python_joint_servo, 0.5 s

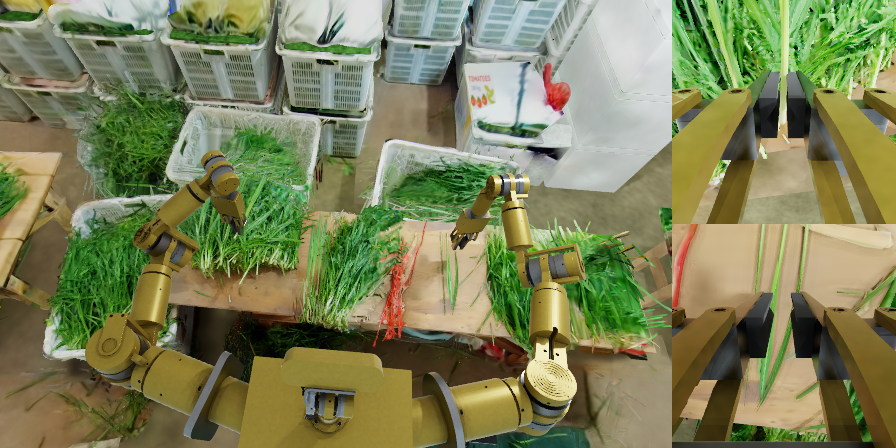R joints -21 57 56 -39 42 102 -2, 587 -428 108, -1 -1 -100, 17 -98 1, 14. L joints 6 66 -31 -66 -71 115 -41, 522 361 206, 0 1 -100, -20 -98 -1, 5. Camera -128 2 1420, 50 2 -86, 8 -100 3
right.servo_j([-0.360, 0.993, 0.974, -0.683, 0.739, 1.779, -0.043])
right.gripper.move(0.014)
left.servo_j([0.097, 1.159, -0.533, -1.147, -1.244, 2.001, -0.707])
left.gripper.move(0.005)

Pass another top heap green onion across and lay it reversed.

right.servo_j([-0.310, 1.116, 0.757, -1.164, 0.784, 1.944, -0.302])
right.gripper.move(0.031)
left.servo_j([0.079, 1.251, -0.602, -1.139, -1.325, 1.970, -0.816])
left.gripper.move(0.001)
